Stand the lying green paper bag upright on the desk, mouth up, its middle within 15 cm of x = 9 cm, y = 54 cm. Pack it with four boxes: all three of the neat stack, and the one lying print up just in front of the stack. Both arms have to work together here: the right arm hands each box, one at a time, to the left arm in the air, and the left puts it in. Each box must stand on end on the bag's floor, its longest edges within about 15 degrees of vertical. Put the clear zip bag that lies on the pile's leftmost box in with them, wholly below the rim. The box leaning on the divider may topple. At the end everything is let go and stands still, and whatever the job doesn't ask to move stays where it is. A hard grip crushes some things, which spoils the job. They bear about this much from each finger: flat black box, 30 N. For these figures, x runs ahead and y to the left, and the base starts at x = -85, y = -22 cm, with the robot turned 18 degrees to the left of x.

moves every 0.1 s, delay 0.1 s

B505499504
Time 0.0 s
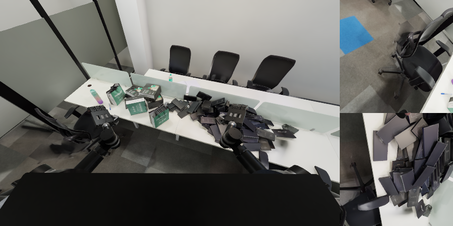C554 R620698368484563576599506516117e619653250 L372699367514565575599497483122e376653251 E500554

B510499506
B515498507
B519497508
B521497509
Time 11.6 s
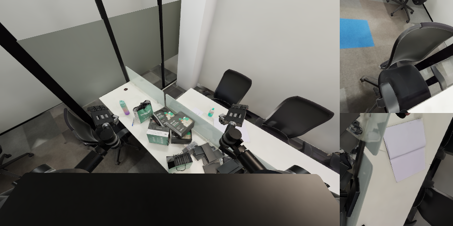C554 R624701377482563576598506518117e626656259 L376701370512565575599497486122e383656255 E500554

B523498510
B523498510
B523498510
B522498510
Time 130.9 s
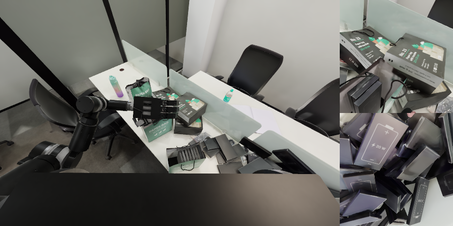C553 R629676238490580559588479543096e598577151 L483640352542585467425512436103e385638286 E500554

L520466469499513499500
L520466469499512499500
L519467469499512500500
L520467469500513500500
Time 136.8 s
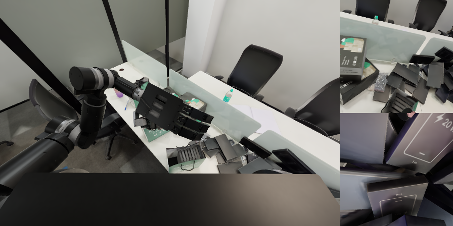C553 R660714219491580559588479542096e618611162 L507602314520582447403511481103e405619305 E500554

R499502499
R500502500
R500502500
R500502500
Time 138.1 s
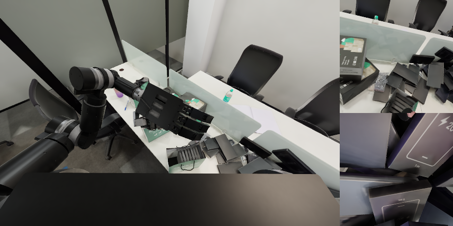C553 R660716219490580560589480542096e619613164 L507602314520582447403511481103e405619305 E500554

R500499500500500500472
hold
hold
hold
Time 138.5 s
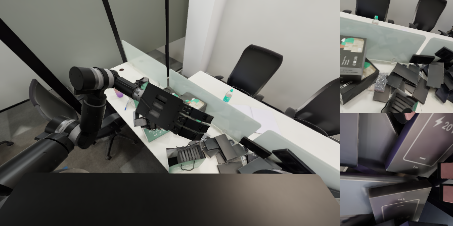C553 R660716219490580560589480542069e619613163 L507602314520582447403511481103e405619305 E500554

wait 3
R493491503503499506500
R487482506506499512500
R484468508504499507500
R482456509
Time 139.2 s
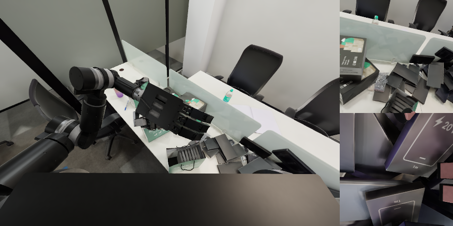C553 R656710221482575563590487542069e619607160 L507602314520582447403511481103e405619305 E500554

R477455513499497504500
R475458518497495506500
R475458520497494506500
R474458520497493506500
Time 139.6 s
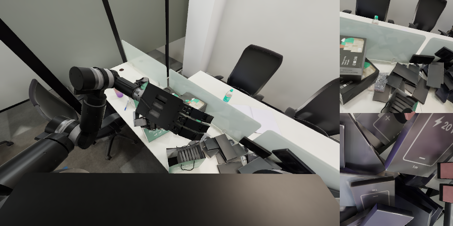C553 R647692228474575561588493546069e617587152 L507602314520582447403511481103e405619305 E500554

R474459520497493506500
R475459520497493507500
R475459520497493507500
R474459520497493506500
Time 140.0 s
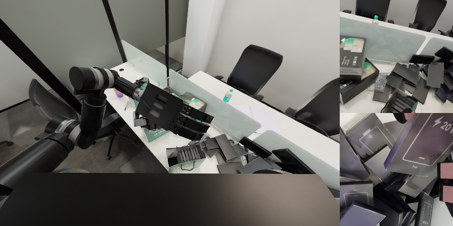C553 R636675236461575554583504555069e622567149 L507602314520582447403511481103e405619305 E500554

R474459521497493506500
R475459521497493506500
R475459521497494506500
R474459520498494507500
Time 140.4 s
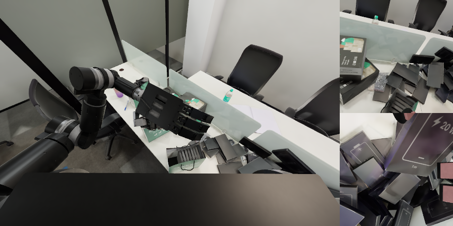C553 R624657245449573546577514563069e629550150 L507602314520582447403511481103e405619305 E500554

R485476511499496504500
R497494502
hold
hold
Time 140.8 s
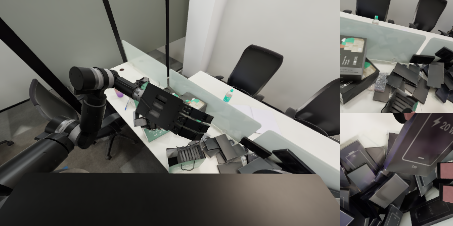C553 R619649249444571542573518566069e633542152 L507602314520582447403511481103e405619305 E500554

hold
R499501501e500501500
R495502503501500502500e500505499
R489502506502499505500e501510498
R485503508503498507500e501515497
R480505511504498508500e502521496
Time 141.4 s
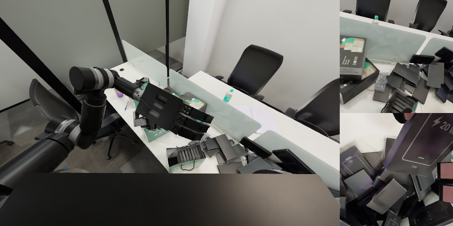C553 R616650251440568543571521567069e633546152 L507602314520582447403511481103e405619305 E500554

R476505514505498510500e502527496
R471505516506497513500e502532496
R467505518507496514500e502536497
R463503520507495515500e503540499
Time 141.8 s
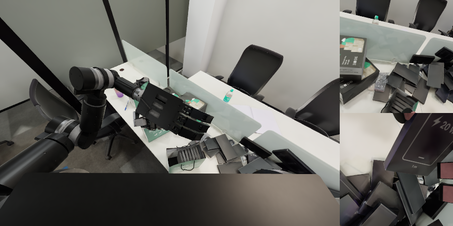C553 R604652256428552545564528571069e634557150 L507602314520582447403511481103e405619305 E500554

R460502521507494516500e504543501
R458500521508493517500e504547504
R455498522508491518500e504550507
R453497522508489518500e504552511
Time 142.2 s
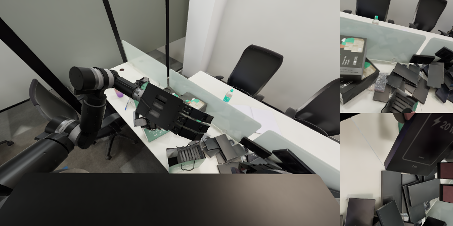C553 R586653264413527541548536580069e636576151 L507602314520582447403511481103e405619305 E500554

R453495521507488518500e504554515
R453493520507487517500e505554519
R453492518507486517500e505555524
R454492516506484517500e505555529
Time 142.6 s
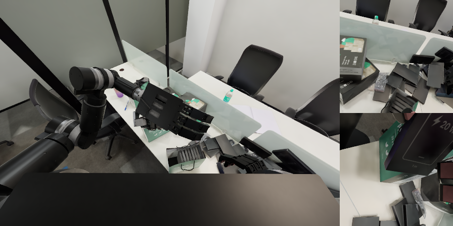C553 R565650272403497524522538590069e637599158 L507602314520582447403511481103e405619305 E500554

R456491515505482515500e506554534
R458492513505482514500e506552539
R461493512504481512500e506550543
R465494511503480510500e506546547
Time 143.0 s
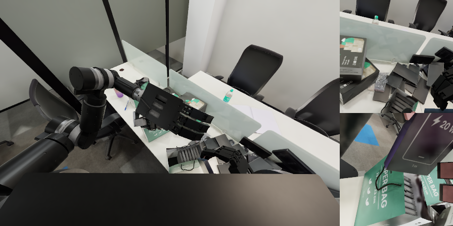C553 R546647277404473497488534593069e639621173 L507602314520582447403511481103e405619305 E500554

R469495511503480509500e506543551
R472497511502480507500e506539555
R476499512501480504500e506533557
R481501513500481502500e507528559
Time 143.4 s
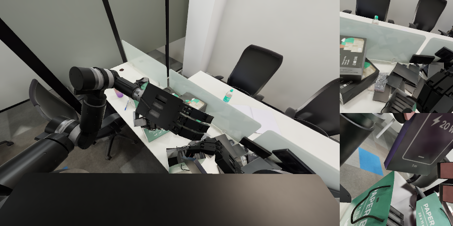C553 R533645280414461468455529585069e641638195 L507602314520582447403511481103e405619305 E500554

R485502516500482500500e507523560
R488503518499482499500e506519562
R491503521499484497500e506514561
R495503524498486496500e506508560
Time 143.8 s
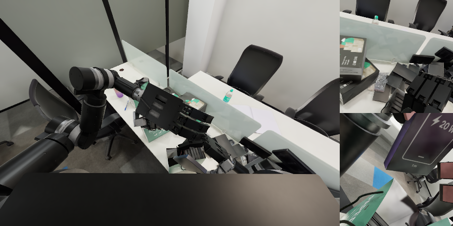C553 R526646286426459447434531568069e643648220 L507602314520582447403511481103e405619305 E500554

R497502526498487495500e506504558
R499501528498489493500e506500556
R501500529498491493500e506496553
R503499530497492493500e506493550
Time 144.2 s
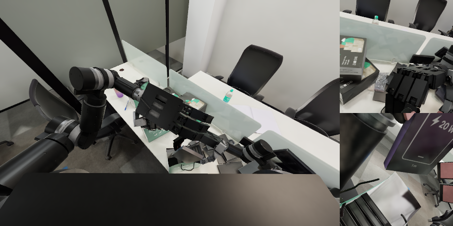C553 R525647297434462436425540553069e645649245 L507602314520582447403511481103e405619305 E500554

R504497531497494493500e505491547
R504495531498495493500e505489543
R505495530498496493500e504488539
R505494529498498493500e504487534
